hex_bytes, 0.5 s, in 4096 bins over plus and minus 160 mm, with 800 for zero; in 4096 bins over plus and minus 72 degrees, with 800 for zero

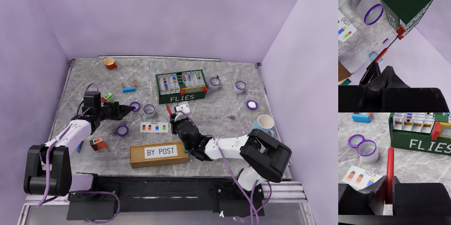R 38 839 466, -35 25 90, 93 3 36, 12. L -149 805 494, 59 55 60, -7 -70 71, 0. Camera 965, 2 86 51, 100 -2 0

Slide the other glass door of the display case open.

7688588397997F77E0FFF800800800800800800FFF
